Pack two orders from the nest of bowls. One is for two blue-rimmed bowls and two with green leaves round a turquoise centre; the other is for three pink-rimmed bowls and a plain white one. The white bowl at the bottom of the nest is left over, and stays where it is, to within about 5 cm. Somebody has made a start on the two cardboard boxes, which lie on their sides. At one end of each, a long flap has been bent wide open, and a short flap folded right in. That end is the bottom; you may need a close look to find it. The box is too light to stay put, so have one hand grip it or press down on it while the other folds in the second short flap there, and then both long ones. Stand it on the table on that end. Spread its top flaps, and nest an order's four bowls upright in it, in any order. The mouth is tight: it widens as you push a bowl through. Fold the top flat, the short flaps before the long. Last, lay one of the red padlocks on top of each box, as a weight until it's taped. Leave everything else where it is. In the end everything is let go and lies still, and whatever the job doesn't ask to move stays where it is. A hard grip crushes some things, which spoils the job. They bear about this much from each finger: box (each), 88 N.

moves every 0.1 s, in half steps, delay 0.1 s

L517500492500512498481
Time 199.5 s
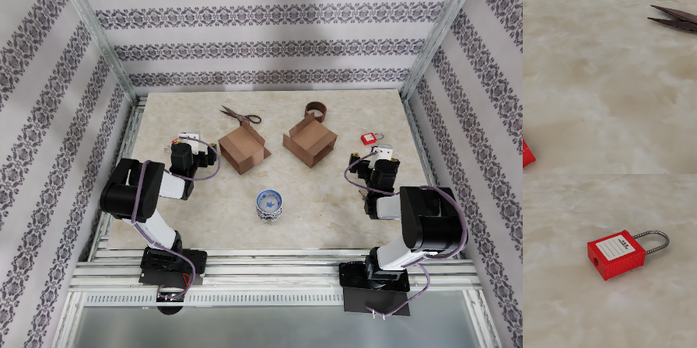C560 R592708387518534592598498482093 L440710403503537593600504495093

L533502484500524496481
L549506469500538496467
L562504457502548496477
L566496455504552498487
L564482457510554497500
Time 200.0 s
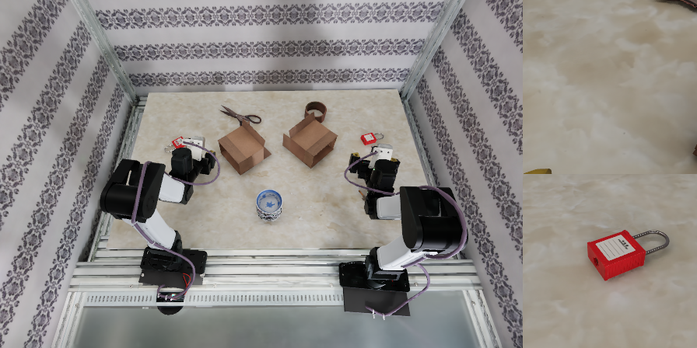C560 R592708387518534592598498482093 L446716397518542589598501480052

L562474459512554495500
L560478455512554495500
L560480455512552495500
L554480460512548497500
L547476467512540497500
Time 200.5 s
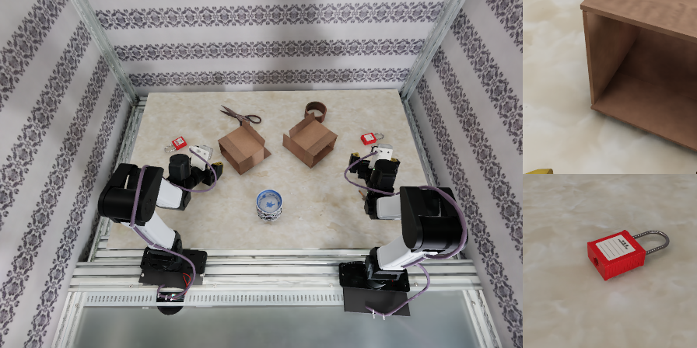C560 R592708387518534592598498482093 L456718389544543579588497452051

L537476474512534497500
L529480475512530497500
L526484477510526499500
L522486480508522499500
L520486482508520499500
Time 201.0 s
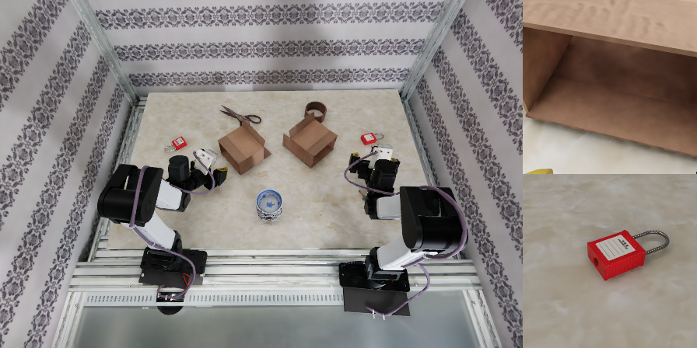C560 R592708387518534592598498482093 L462717385557541571579497438051

L516488484506518499500
L516492482506518501500
L516494482506518501500
L513496487506514501500
L509496489504510502500
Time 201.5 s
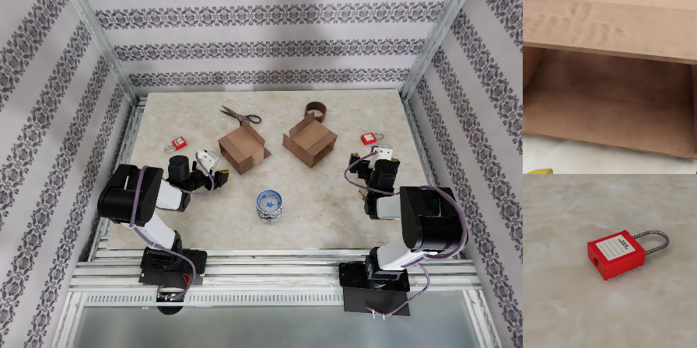C560 R592708387518534592598498482093 L464716383563539567574499432051

L507496489502508500500
L507498491502508500500
L507498489502508500500
L505498491502506500500
L503498492
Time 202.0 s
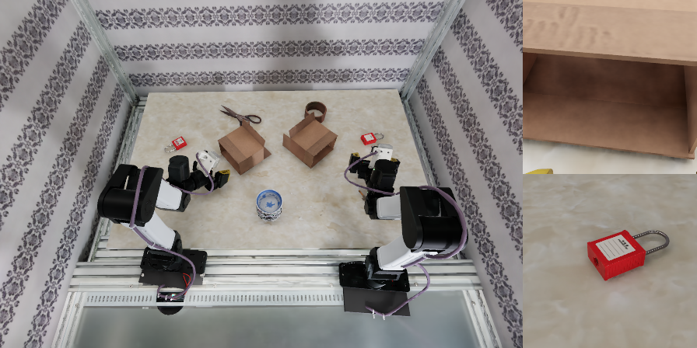C560 R592708387518534592598498482093 L465716382564539566572500430051

L502496496
L502496498
L500496500
L498496500
L498496502
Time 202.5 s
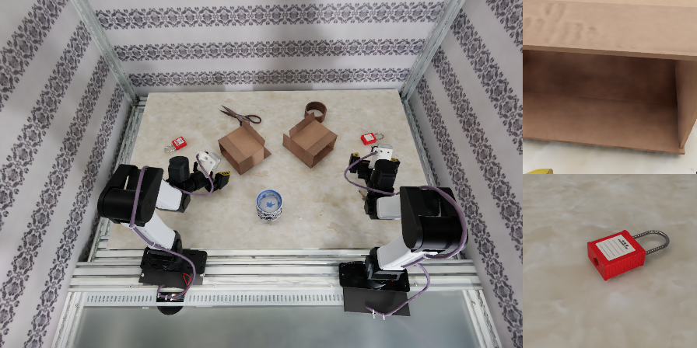C560 R592708387518534592598498482093 L465717381565539565570500429051

L498496502
hold
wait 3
L514492502508502497500
L530484503517506494500
L546490497519510492500
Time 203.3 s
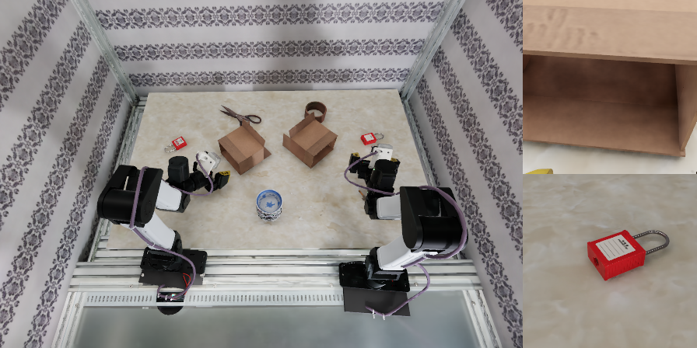C560 R592708387518534592598498482093 L465716382566537565570501429051

L555502492515510490500
L554510494511508491494
L551510503509504491494
L549508521507498491500
L548506535507494489500
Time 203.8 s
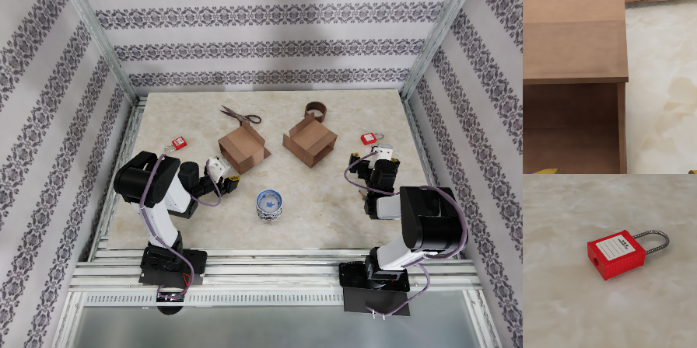C560 R592708387518534592598498482093 L476719378573533560563502422045

L550498553509492489500
L551496559509492489500
L550496555507492489500
L549502547503494490500
R484490500504488498495 L532506533501494492490
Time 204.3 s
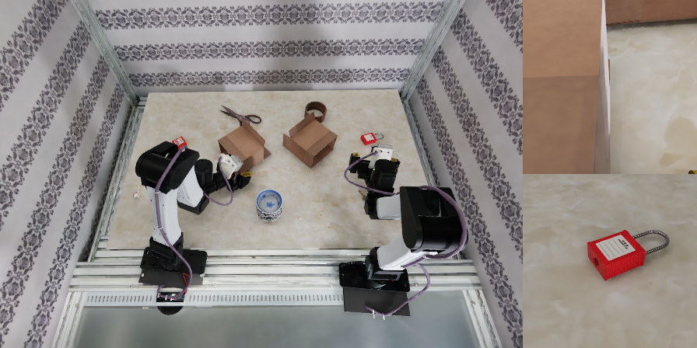C560 R592708387518534592598498482093 L486721384576528559561502421045

R466478500510476495495 L516506522499494494490
R449466495513462491488 L506504515500492496460
R437450493520452484491 L503502514502492496464
R433432493526446481489 L503502514502494496486
R433424493530444479493 L505502512502494496500
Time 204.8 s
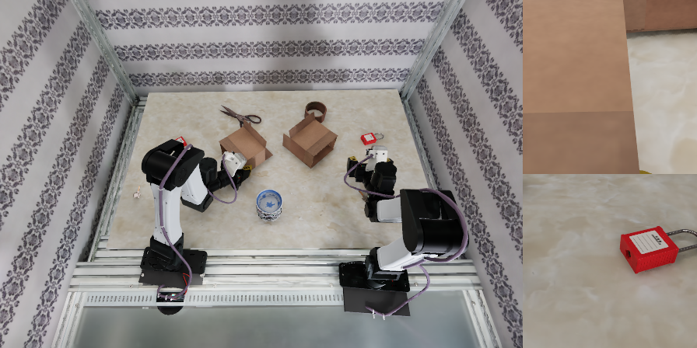C560 R586708386505533594600495497079 L488721386576527559562501421002

R435426491530444479493 L505502512
R432430487528444477500 L505502508
R432434483528444477500 L500492498492498503498
R432436481526444477500 L497482490483500506498
R440446480522450480500 L500454484491506507498
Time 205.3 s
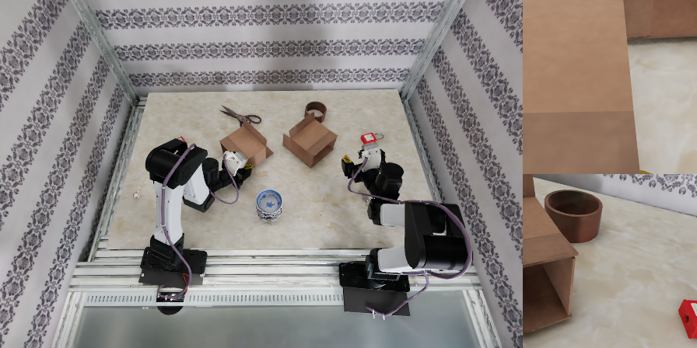C560 R576698384478522595595482526071 L489721388575526561563500422002

R444452482520452480500 L504428479503512506499
R450456485518458482500 L508428477511516507499
R448450487518456482500 L512442464519526512498
R446440488522452482500 L517452456528534517499
R444432488524450481500 L521458448532540519499
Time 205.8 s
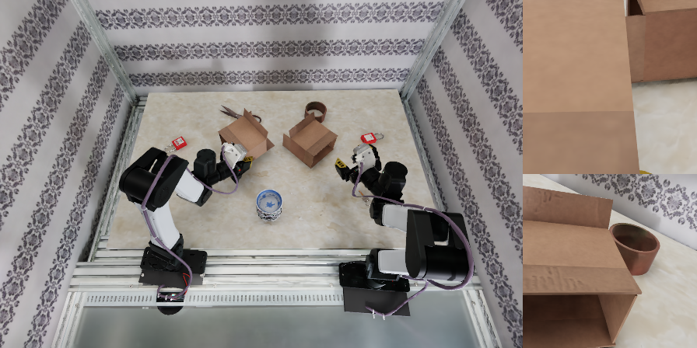C560 R567693381456518588583471547071 L490708387577524560560506420002

R442436484524448479500 L520456444536542520499
R440440480522446480500 L520456440538542520498
R439442478520446480500 L517458438539544522499
R439444474518446480500 L517460438539544522498
R439448472518446480500 L519462438537544522499
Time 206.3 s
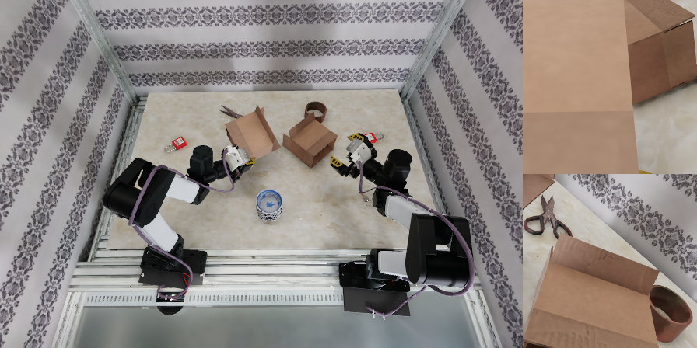C560 R558683380435514575564456564071 L493699380585521549542529414002

R438450470516446482500 L520458440539544522499
R436454467514444482500 L520456440538544520498
R436456465512444483500 L518454440538544520499
R438462464510444483500 L515456438538544520499
R440468462506444483500 L516456440538544520498
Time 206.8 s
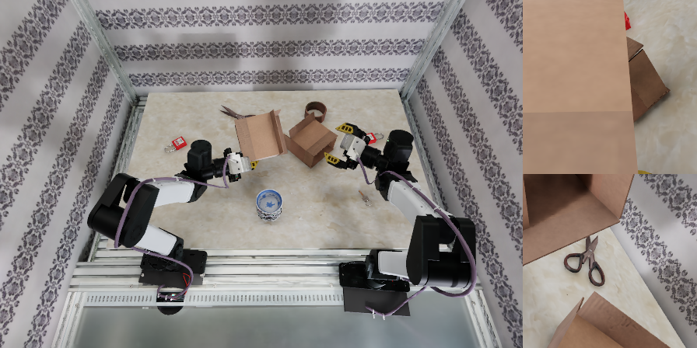C560 R548673378418515555537442572071 L496691373591521535520552417002

R442474462502446484500 L516454440540544520499
R444474462504448483500 L515452448542538516499
R446472462506448483500 L511450457541532512498
R458480468507458487500 L504466463529524507499
R471488473505468491500 L501478470517518504498
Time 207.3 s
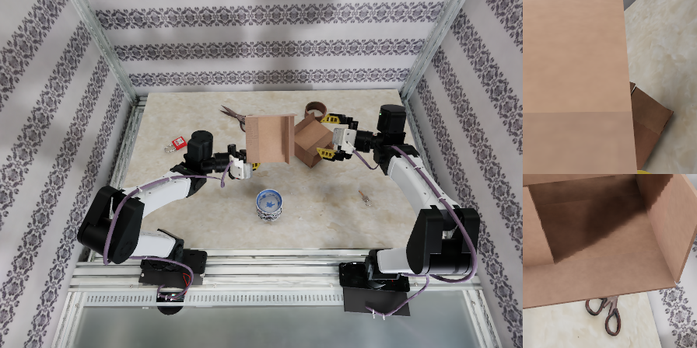C560 R539664377408522532508431572071 L499682368594523524500573431002

R481496474504478496500 L499488474508514501498
R484492480506482497500 L499488476504512502498
R482484486508482499500 L499484476504512500498
R483478490508482501500 L500484478502510500498
R485480490506484501500 L500484480502508498498
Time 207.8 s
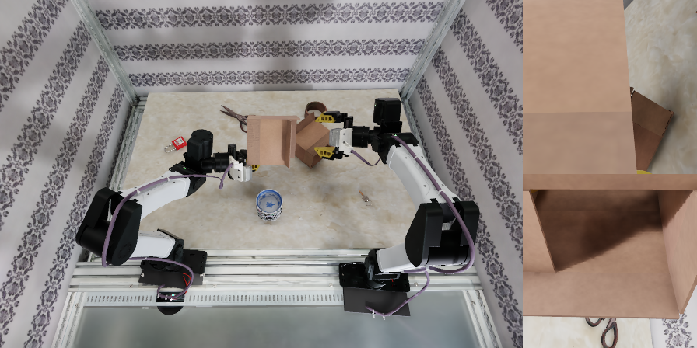C560 R536663376407526526498426567071 L499682366595524522496575434002

R486486485500486504500 L501488488502506498498
R488488483498488504500 L501496494
R488490483494490505500
R490490485494490505500
R490490485494490505500
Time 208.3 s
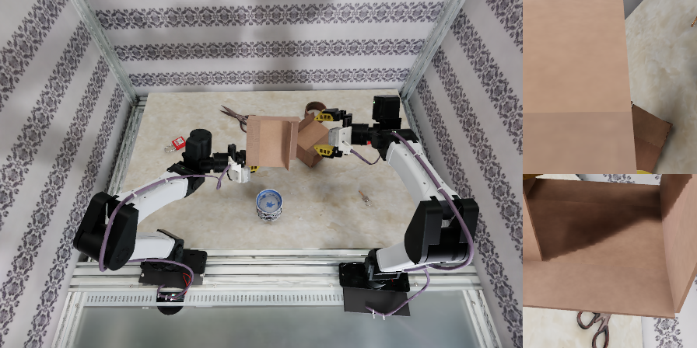C560 R536662377407526524495423564071 L499679364596523519495576435002

R490488485494490505500
R493492487494492505500
R495496490496494504500
R497500494
hold
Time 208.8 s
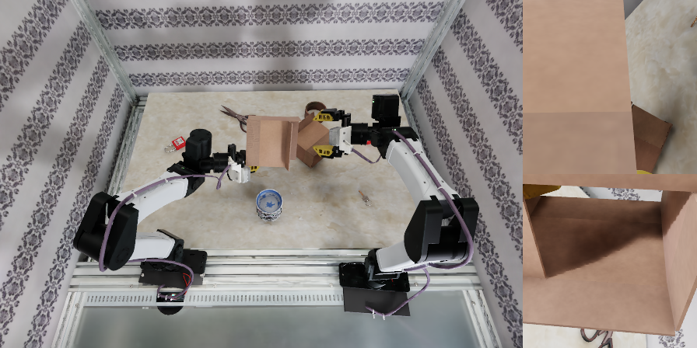C560 R534661375405525520494424565071 L499679364596523519494576435002

hold
hold
hold
R486470534509512507500
R471438565520522514500
R446448560516518514500
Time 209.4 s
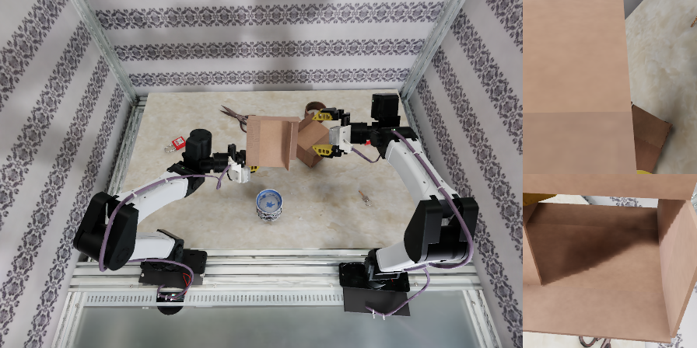C560 R533659376405522520496423564071 L499679364596523519494576435002

R432476543507514513500
R439500529499512510500
R467530508495514507500
R495548490496516504500
R508554481498516502500
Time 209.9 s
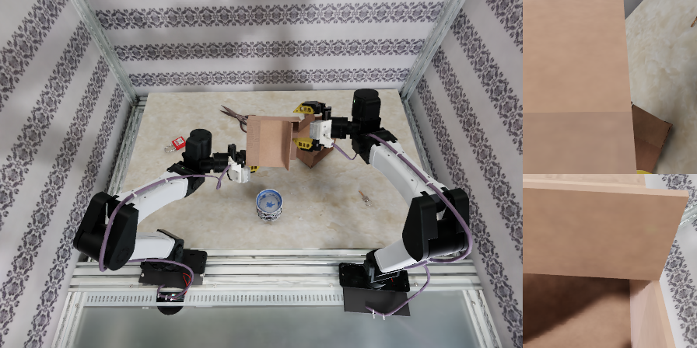C560 R520658378403516519500423563071 L499679364596523519494576435002

R493536477504516502500
R475518475508514501500
R464500484508512501500
R464490498504512502500
R478488502500510500500
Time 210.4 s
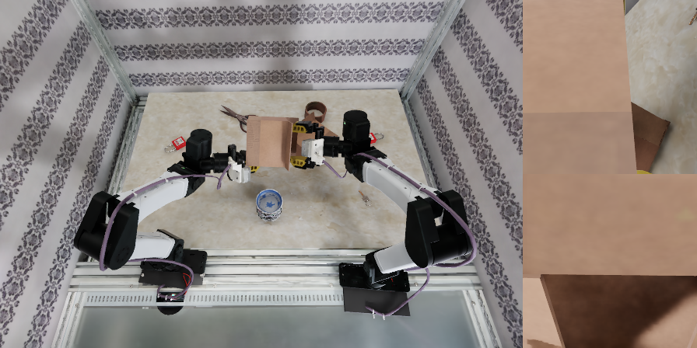C560 R517669372404519521500426567071 L499680365595524519495576435002

R484494498496506500500 L502496496
R504496481491512491500 L503494494
R521498470486518483500 L503494492
R543490455487528473500 L503494492
R565480453492536467500 L501494494
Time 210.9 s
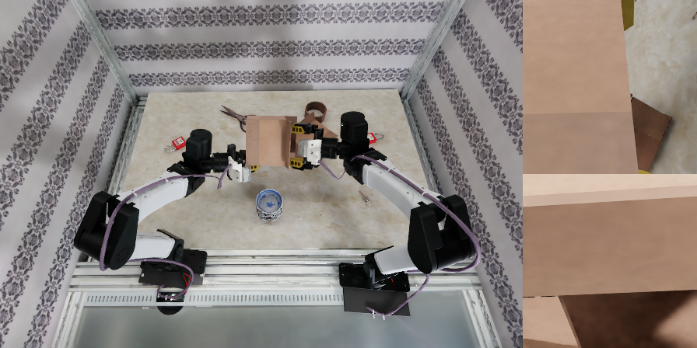C560 R517669370406525525501430572071 L499680365595524520495576435002

R559482472499534472500 L500498496
R553468468503538470500
R546458459505542467500
R535424448515542468500
R529396449525542475500
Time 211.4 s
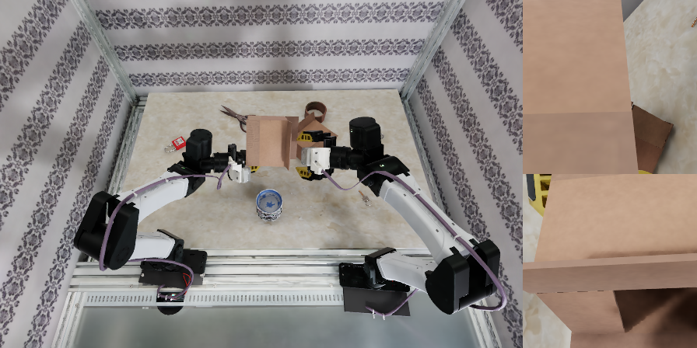C560 R523663359416540537500432573071 L499679364596523519495576436002

R502420482523536486500
R483460514513532493500
R474488537506530497500
R474486543506526501500
R484470542513524507500
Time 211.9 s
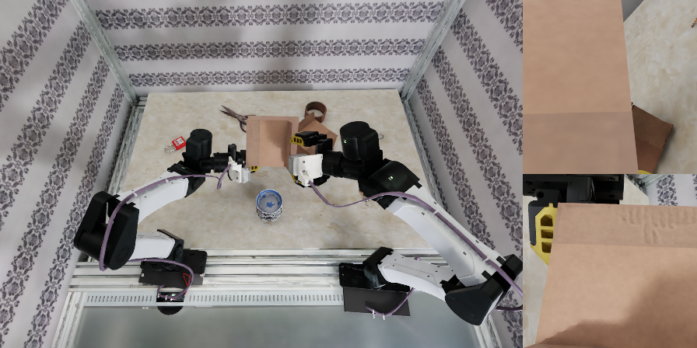C560 R517654351423545545496426568071 L500679364596522518494576436002

R492460539515520510500
R494458539516516514500
R492464539513514513500
R492468535511512513500
R491470533511512511500
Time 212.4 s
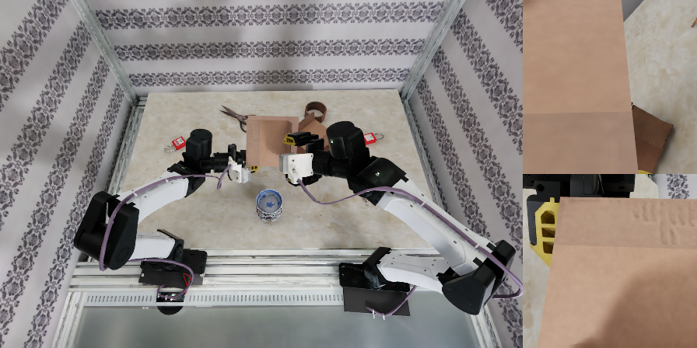C560 R514657353425548546496428569071 L500679364596522518494576436002

R491470531511510513500
R491472531511510513500
R491470529511508513500
R495468525511508513500
R496468523511508511500
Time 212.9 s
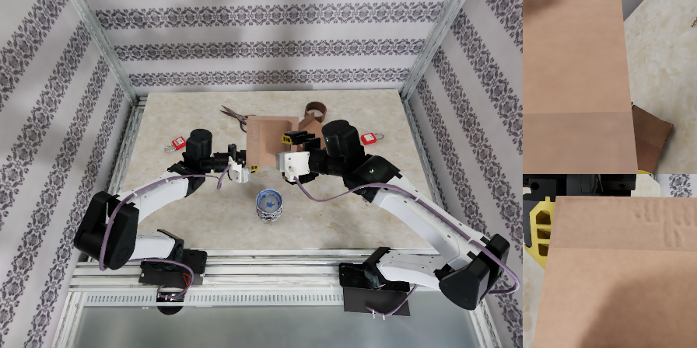C560 R512658355425548546496428569071 L499680364596523519495576436002

R498470520511510511500
R500468520511510511500
R500470520511510511500
R500472520511508509500
R502478516509508507500
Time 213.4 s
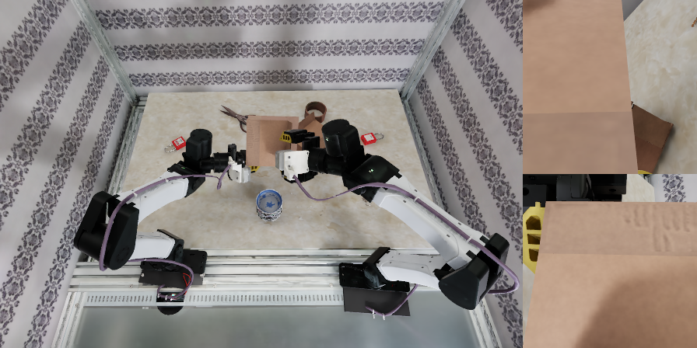C560 R511657356424546547499427568071 L499680364596523519495576436002

R503484512507506505500
R503492508504504504500
R504496504
R504502500
R504504498
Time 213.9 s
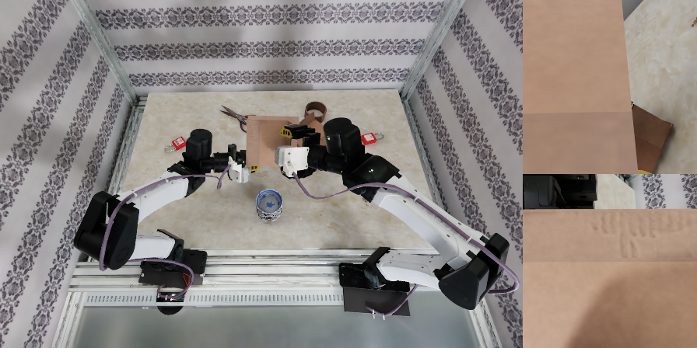C560 R511654358424541550503424565071 L499680364596523519495576436002

R504506498
R504504498
R502502496
hold
hold
